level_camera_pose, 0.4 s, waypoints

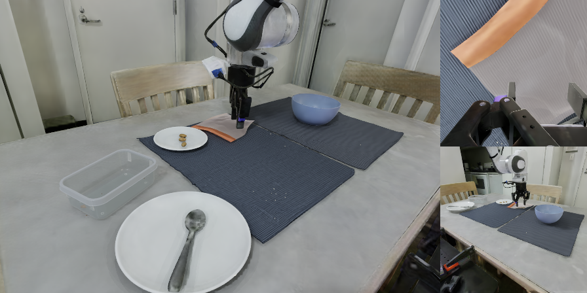R 66 299 724, 0 100 1, -19 -1 98, 60. Camera 324, 3 47 88, 100 -5 0
R517575431500600501481499598060

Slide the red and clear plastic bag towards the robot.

R519575429500600500480500598060
